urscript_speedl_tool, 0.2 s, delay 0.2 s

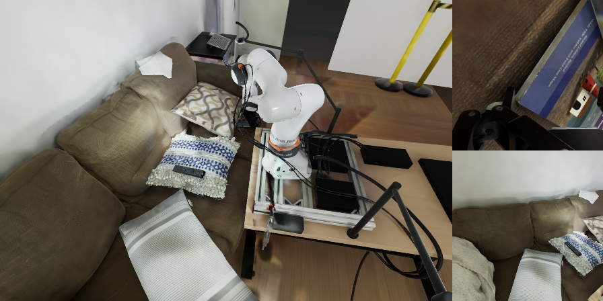R 167 1065 1339, -25 88 40, -50 -47 73, 88. Camera 1105, 0 71 70, 100 0 0

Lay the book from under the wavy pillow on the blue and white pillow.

speedl(in_tool([0.007, 0.014, -0.037, -0.59, 0.21, -0.19]), a=5)
rq_move(0)
